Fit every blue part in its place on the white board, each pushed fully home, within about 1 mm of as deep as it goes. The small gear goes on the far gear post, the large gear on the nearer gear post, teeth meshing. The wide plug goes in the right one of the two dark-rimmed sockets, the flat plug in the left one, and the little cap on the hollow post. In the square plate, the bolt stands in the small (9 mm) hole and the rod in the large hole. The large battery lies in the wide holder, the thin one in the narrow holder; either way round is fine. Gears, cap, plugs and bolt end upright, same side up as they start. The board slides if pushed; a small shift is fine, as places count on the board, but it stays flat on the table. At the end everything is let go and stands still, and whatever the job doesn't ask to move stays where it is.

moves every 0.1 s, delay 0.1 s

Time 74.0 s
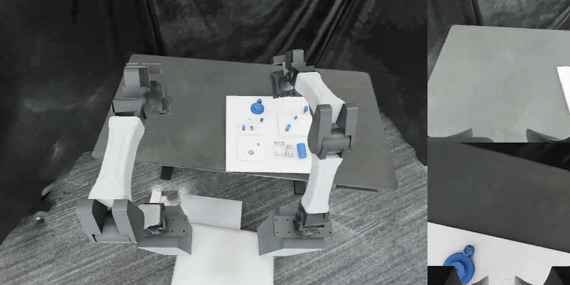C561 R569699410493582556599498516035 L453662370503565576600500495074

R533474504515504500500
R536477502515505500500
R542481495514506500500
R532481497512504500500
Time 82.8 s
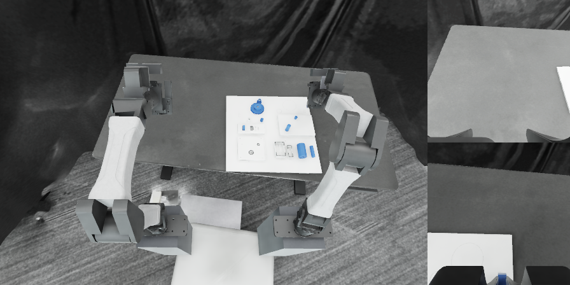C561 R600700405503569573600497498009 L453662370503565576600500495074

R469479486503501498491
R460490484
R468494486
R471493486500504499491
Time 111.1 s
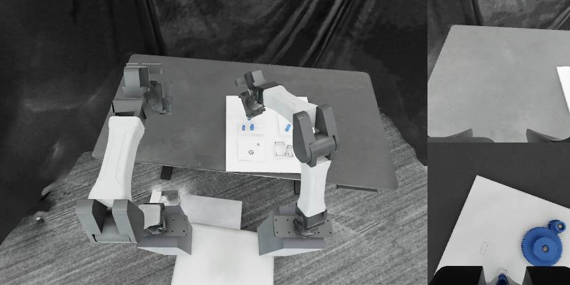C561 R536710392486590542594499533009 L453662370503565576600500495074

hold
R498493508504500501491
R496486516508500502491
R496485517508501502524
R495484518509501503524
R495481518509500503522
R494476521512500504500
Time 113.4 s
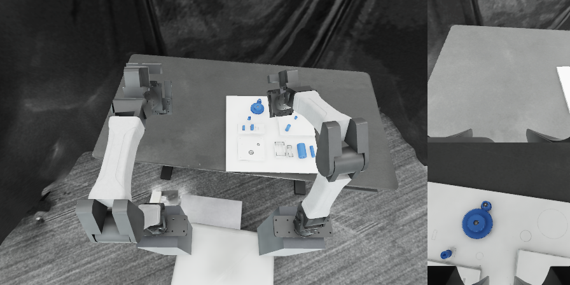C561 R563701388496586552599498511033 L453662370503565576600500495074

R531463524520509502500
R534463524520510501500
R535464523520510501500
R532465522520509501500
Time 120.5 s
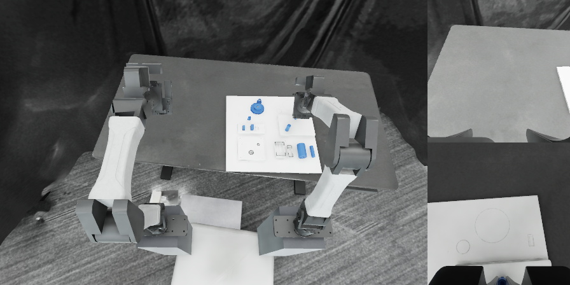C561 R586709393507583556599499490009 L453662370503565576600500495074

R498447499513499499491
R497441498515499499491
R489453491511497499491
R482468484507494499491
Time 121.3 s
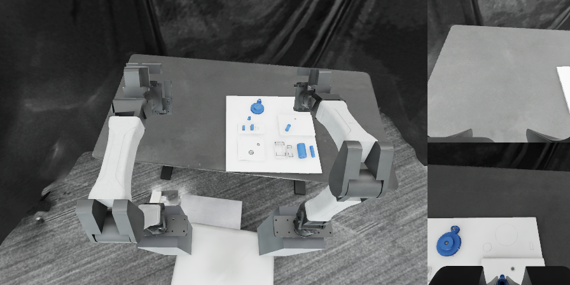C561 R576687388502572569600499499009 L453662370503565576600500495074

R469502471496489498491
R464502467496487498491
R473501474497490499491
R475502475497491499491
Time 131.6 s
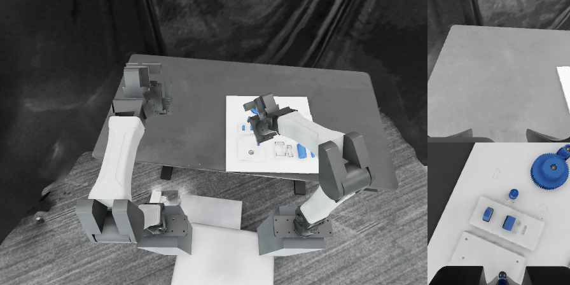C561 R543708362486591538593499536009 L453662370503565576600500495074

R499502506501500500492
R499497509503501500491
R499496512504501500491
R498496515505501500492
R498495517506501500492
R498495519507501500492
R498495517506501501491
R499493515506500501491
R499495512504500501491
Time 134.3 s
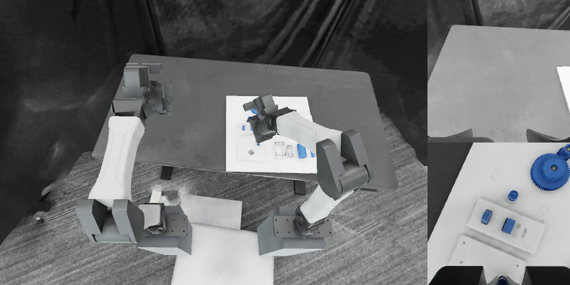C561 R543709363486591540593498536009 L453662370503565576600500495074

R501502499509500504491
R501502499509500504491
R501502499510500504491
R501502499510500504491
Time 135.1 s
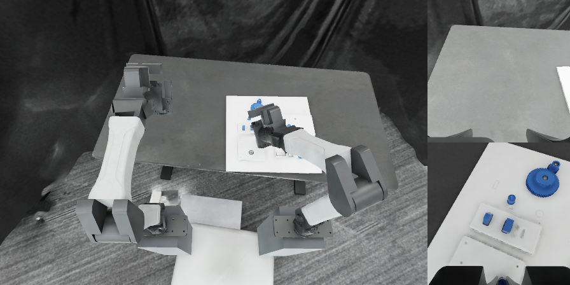C561 R543710363480580556593499536009 L453662370503565576600500495074

R501501498
R501501498
R501501498
hold
R501500498
R501501498503499501491
R501501498507499503491
R500501499509499504491
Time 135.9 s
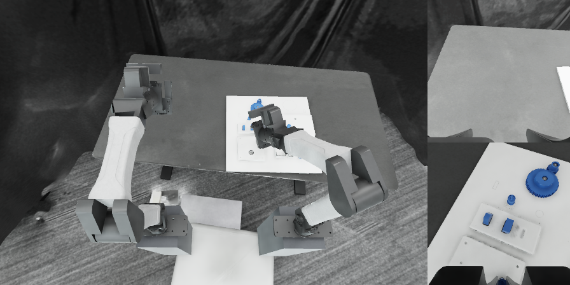C561 R543710363479578558593499536009 L453662370503565576600500495074

R500501499510499504491
R500501499506499503491
R501502499503499501491
R501502498
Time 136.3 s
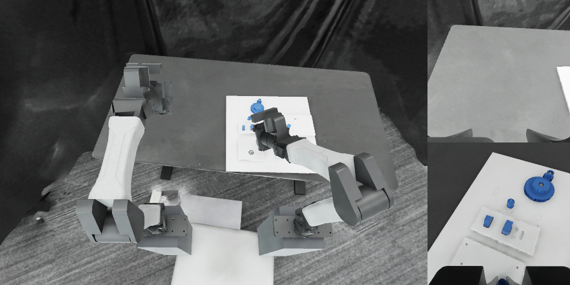C561 R543710363476572565594499535009 L453662370503565576600500495074

R500502498
R500502498
R501502498
R501502498
R501502498
R501502498502499501491
R501502498505499502491
R500502498507499503491
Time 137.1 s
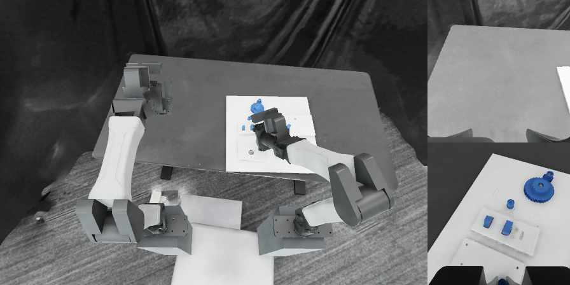C561 R543710363476571566594499535009 L453662370503565576600500495074

R500502498507499503491
R501503498507499503491
R501503498507499502491
R501503498504499501491
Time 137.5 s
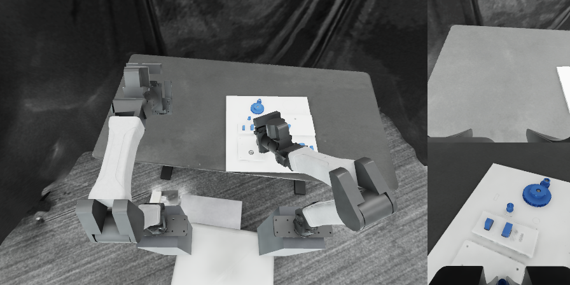C561 R543710363473563573594500535009 L453662370503565576600500495074

R501503497
R501503497
R501504497
R501504497
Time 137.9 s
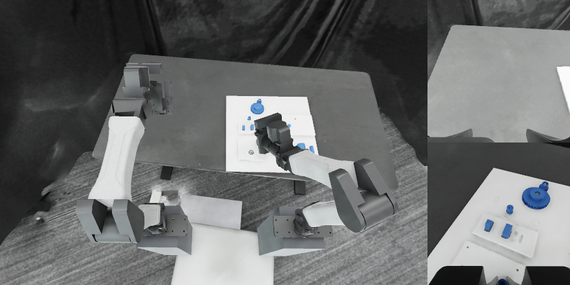C561 R543710363472561574594500535009 L453662370503565576600500495074

R501503497
R501503497
R501504497
R501497497495499498491
R500490498491499496491
R500484499487499494491
R500478499486500493491
R500478499491499496491
R499478501496499498491
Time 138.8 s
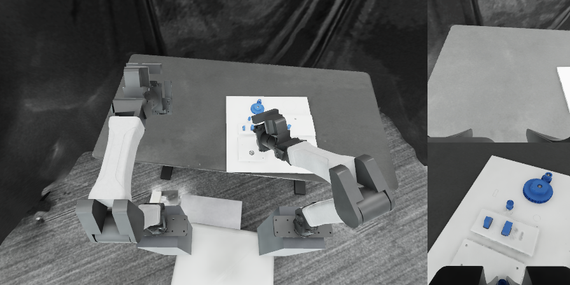C561 R544710362478574563594498535009 L453662370503565576600500495074

R496478504
R495477506503499502491
R495479507504499502491
R496480507504499502491
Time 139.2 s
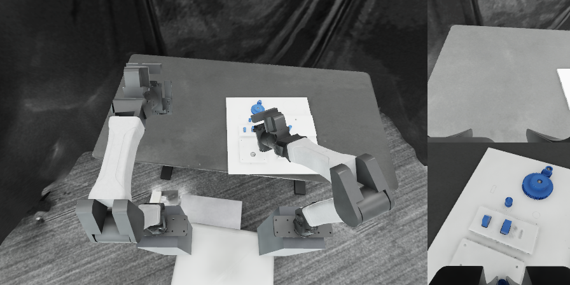C561 R545709361479576561594498535009 L453662370503565576600500495074

R496482507504499503491
R496483507505499503491
R496484507505499503491
R496484507505499503491
R496484507505499503491
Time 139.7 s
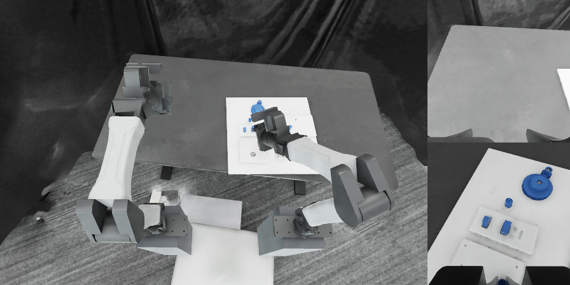C561 R545709361479576561594498535009 L453662370503565576600500495074

R496485506504499502491
R496488506504499502491
R498494504
R501502499
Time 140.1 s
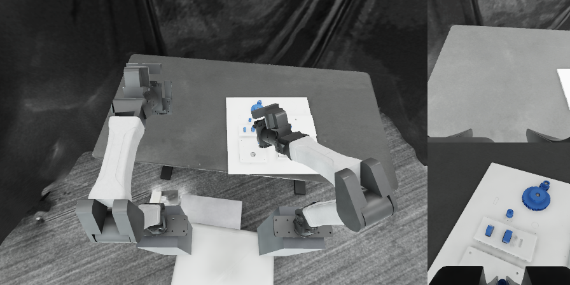C561 R543703364475572565593499536009 L453662370503565576600500495074

R503506496
R503506496
R503506496
R502506496
R502506496
R503506496
R503506497
R502505497
R501503499
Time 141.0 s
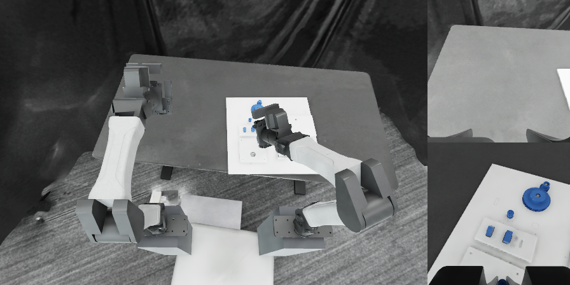C561 R543704363475572565593499536009 L453662370503565576600500495074

R501502499
R501502499
R501502499
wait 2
R503503496500499500491
R505504494502498500491
R505504493503497501491
R503496498505497502491
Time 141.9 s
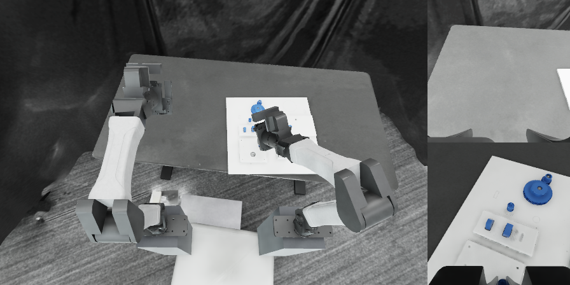C561 R545707360476573563593499537009 L453662370503565576600500495074

R500495501503498502491
R499497502
R498499502501499501491
R498501502500499501491
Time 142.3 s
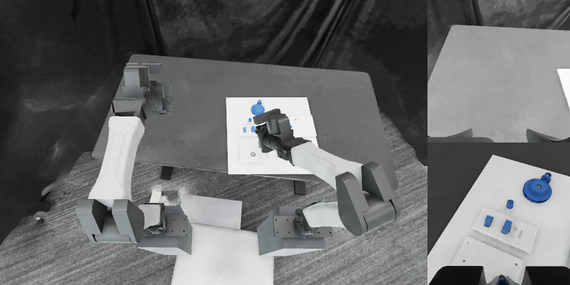C561 R545708360475572564592498538009 L453662370503565576600500495074

R498502502
R498504502499499500491
R498504502
R498504502
R498504503
R498504502
R498504502
R498504502
R498504502
R498504502
R498500504500500500491
R497497506502500500491
R496496508
R496495510503500501491
R496494512503500502491
R495494513504500502491
R495494513504500502491
R495495512504500501491
R496497509502500501491
R497499507
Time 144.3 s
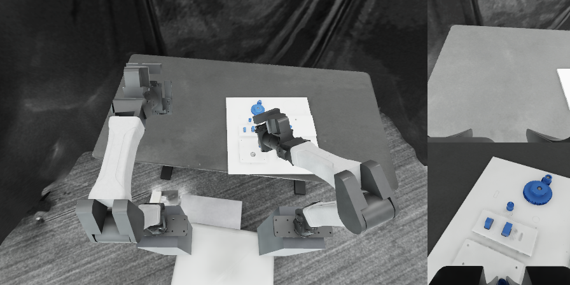C561 R545708361475572565592499538009 L453662370503565576600500495074

R499500505501500500491
R499501503500500500491
R500503502
R500503501499500500491
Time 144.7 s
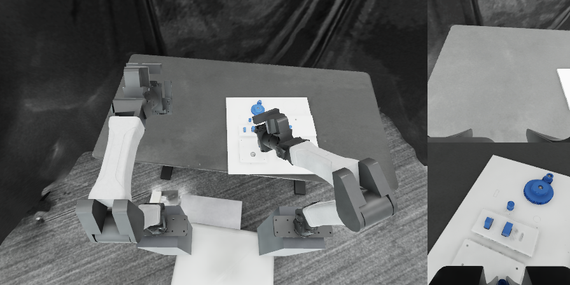C561 R545709361475572564592499538009 L453662370503565576600500495074

R500502501
hold
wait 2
R500501500503500501491
R500501500506500503491
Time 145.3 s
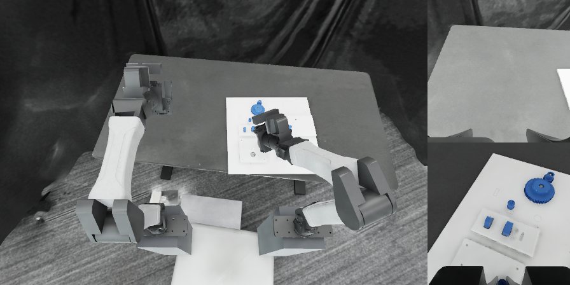C561 R545709361475573564592499538009 L453662370503565576600500495074

R500500499509500504491
R501500499510500505491
R501500499510500505491
R501499499510500505491
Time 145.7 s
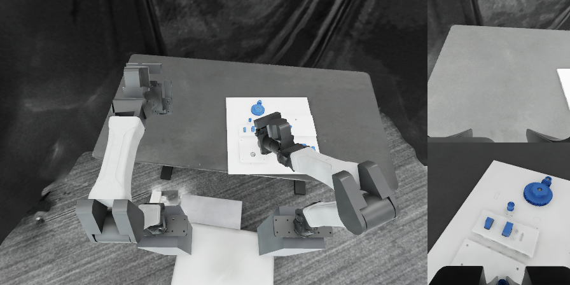C561 R545710361472565571592499538009 L453662370503565576600500495074

R501499499510500505491
R501499499510500505491
R501500499507500504491
R500500499504500502491
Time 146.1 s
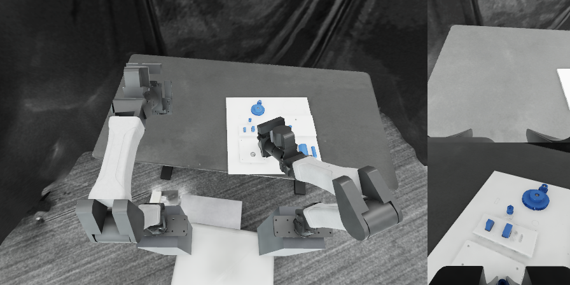C561 R545710361469556577592499538009 L453662370503565576600500495074

hold
hold
hold
R499496502502500501491
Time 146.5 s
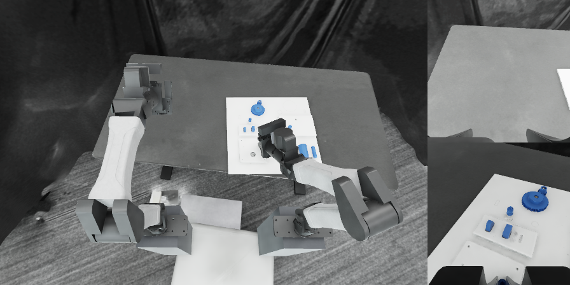C561 R545710361469555577592499538009 L453662370503565576600500495074

R498492505
R497492506503500501523
R497491506503500501523
R497488506504500502521
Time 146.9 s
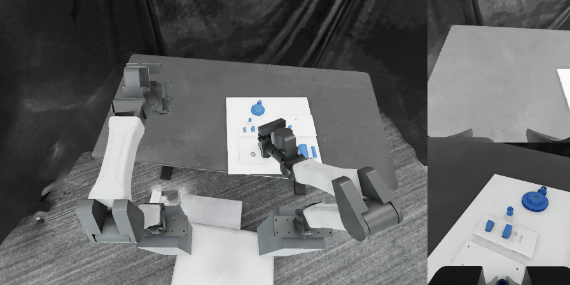C561 R545710361469555577592499538031 L453662370503565576600500495074

R498484506505500502500
R498474506508500503500
R497465506511500504500
R498455506514500505500
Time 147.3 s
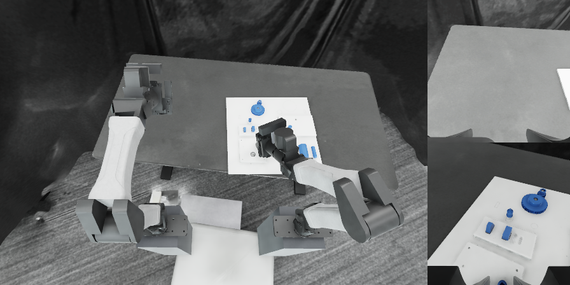C561 R544706362468551580592499538032 L453662370503565576600500495074

R500454504514501505500
R506462505509503504506
R510470505504504502506
R519482509497507500500
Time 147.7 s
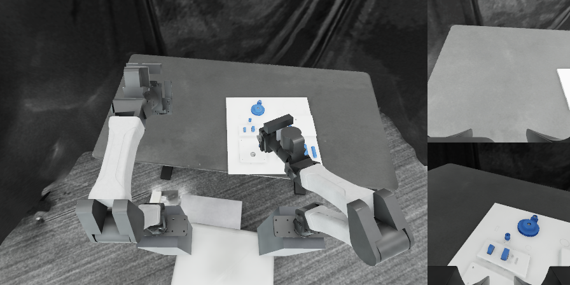C561 R545695363467540586593498537037 L453662370503565576600500495074

R523484513493509499500
R530485518490511499500
R533490519486512498500
R537498518481513497500
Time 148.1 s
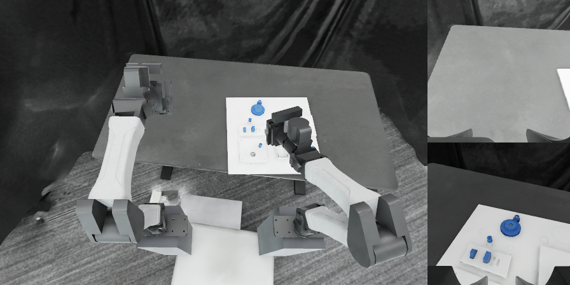C561 R555690369479547586597499525037 L453662370503565576600500495074

R537502516479514497500
R525502507484509499500
R524502505485509499500
R523502504486509499500
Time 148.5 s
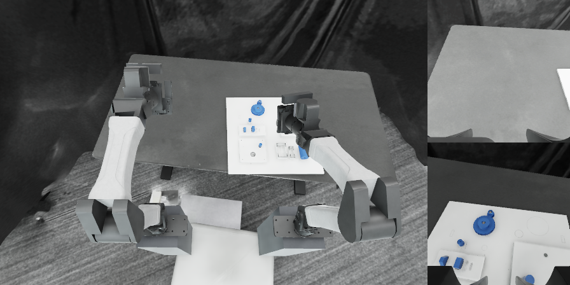C561 R565691374489560579599499514037 L453662370503565576600500495074

R520499507488509499500
R520496508490509499500
R517496506491508500500
R515496506492507500500
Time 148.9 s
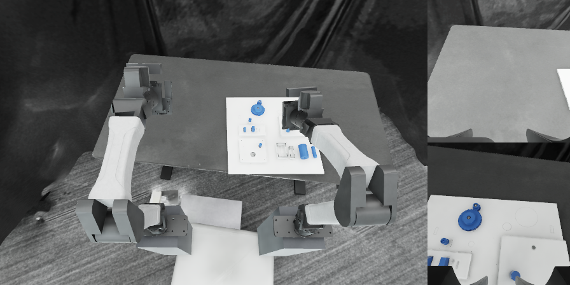C561 R571693377496570571600499506037 L453662370503565576600500495074

R513499504493507500500
R509500503494505500500
R507500503495505500500
R506500504497504500500
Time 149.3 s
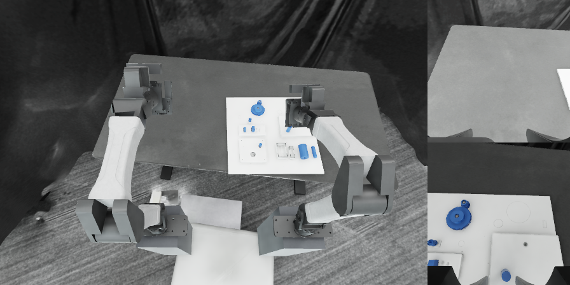C561 R574695377499575566600499503037 L453662370503565576600500495074

R504499504498503500500
R503498504499503501500
R502496505
R501495506
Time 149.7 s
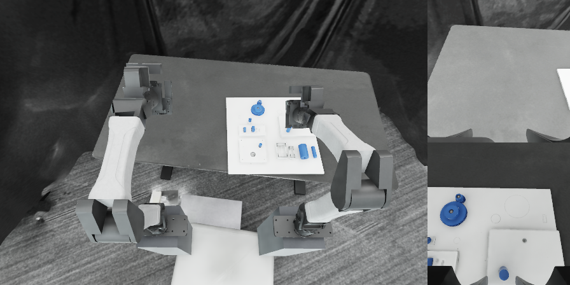C561 R575698376500578562600498501037 L453662370503565576600500495074

R501493506
R501492506
R501492506
R501492506
R501492506
R501492506
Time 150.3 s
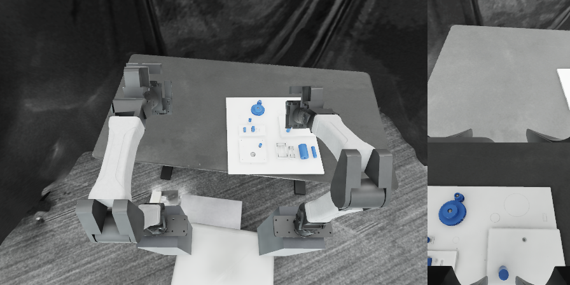C561 R575698377501578562600499500037 L453662370503565576600500495074

R501493505
R500496503
R500499500
hold
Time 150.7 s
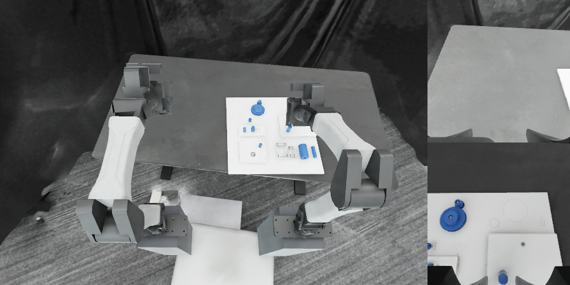C561 R576696378501577564600499499037 L453662370503565576600500495074

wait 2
R500504499498499500500
R500508499497500500500
R500514500495500500500
R500517499494500500500
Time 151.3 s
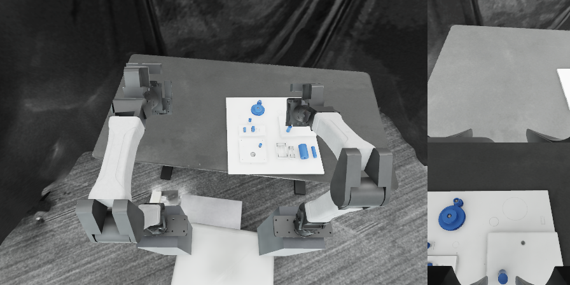C561 R576697378501578562600499499037 L453662370503565576600500495074

R500518500494500500500
R500516499495500500500
R500511500
R500508501498500500500
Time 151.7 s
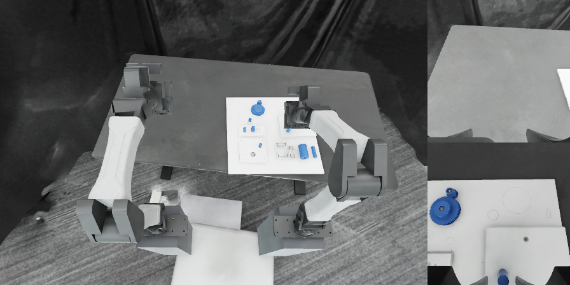C561 R576704377501583556600499499037 L453662370503565576600500495074

R501507502
R501508502498500500500
R501508502
R501507503499500500500
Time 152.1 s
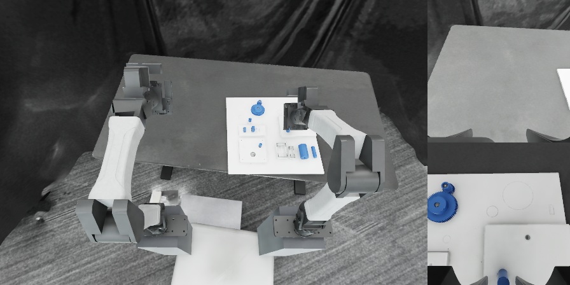C561 R576707377501585553600499499037 L453662370503565576600500495074

R500505503
R501504503500500500500
R501501503
R500500504
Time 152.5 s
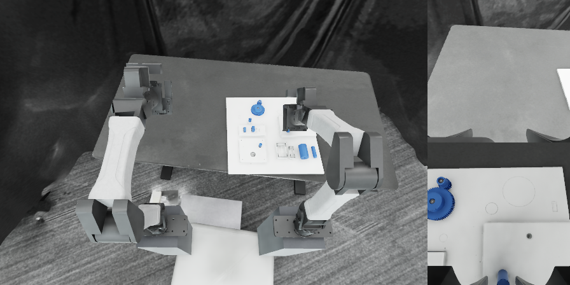C561 R576708377501586552600499499037 L453662370503565576600500495074

R500499504
R500499504
R500499504
R500499504
R500498504
R500498503
R500499502
R500499501
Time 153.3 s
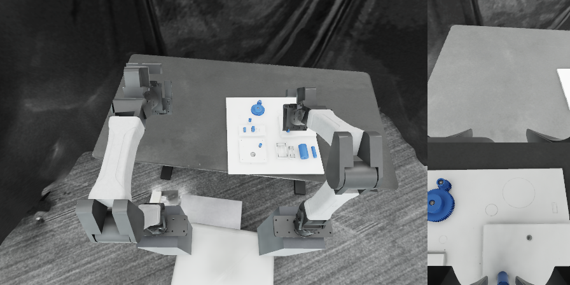C561 R576708377501585553600499499037 L453662370503565576600500495074

hold
hold
hold
R500500500499500500462
R500500500499500500462
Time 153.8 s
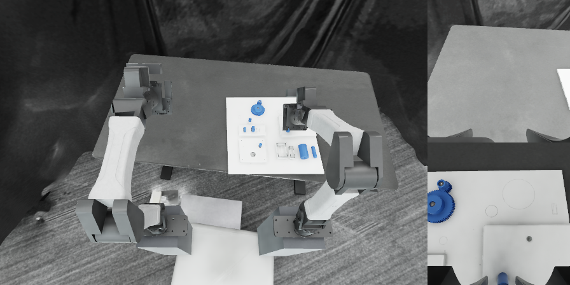C561 R576708378501585553600499499024 L453662370503565576600500495074

R500500499499500500476
R500501498499499500488
R500501498499499500488
R500501498499499500488
hold
R500501498
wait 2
R500498499500500500490
R500495499501500499490
R500486499504500499490
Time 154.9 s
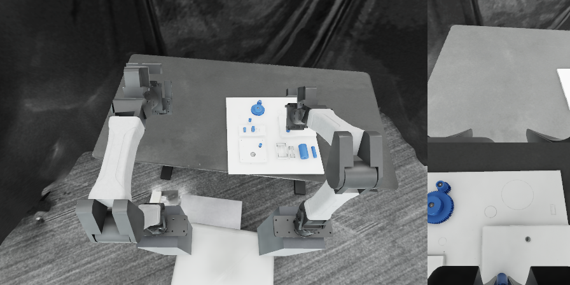C561 R576708378502585553600499498013 L453662370503565576600500495074

R500477500507500500490
R499466499510499500490
R498458499512499499490
R492462495511497499490
R486470489508495499490
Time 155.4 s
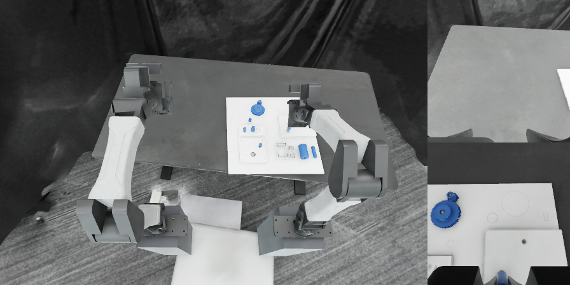C561 R576698379502579561600499499013 L453662370503565576600500495074

R477483480503492499490
R468493473500488499490
R463501466497486499490
R462505464495486499490
